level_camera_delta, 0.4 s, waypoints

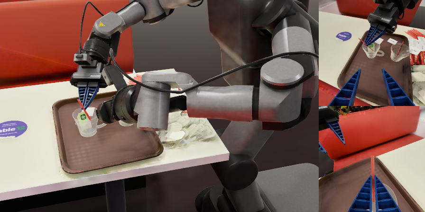R -230 613 969, -9 46 -88, -99 7 14, 5. L -141 570 868, -49 53 69, 81 -1 58, 46. Camera 739, 0 53 85, 100 0 0

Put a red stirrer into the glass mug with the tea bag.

R500532501499501499520 L500500500500500500501
